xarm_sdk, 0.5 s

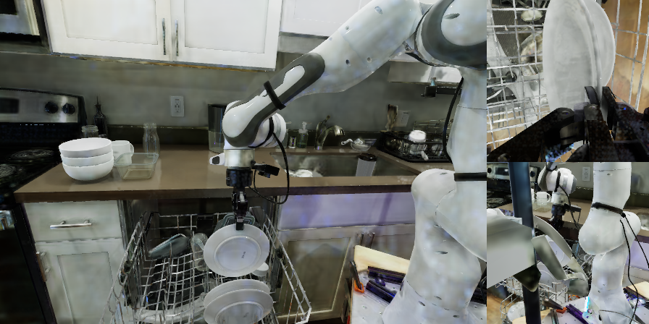R 469 28 -3, -18 25 -95, -56 77 31, 6. Camera 224 551 390, 40 -86 -33, -90 -44 6
arm.set_servo_cartesian([469.0, 28.0, -3.1, 162.0, -0.1, -144.0])
arm.set_gripper_position(57)

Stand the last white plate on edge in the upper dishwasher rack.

arm.set_servo_cartesian([467.5, 28.6, -65.9, 162.8, 0.0, -143.9])
arm.set_gripper_position(0)
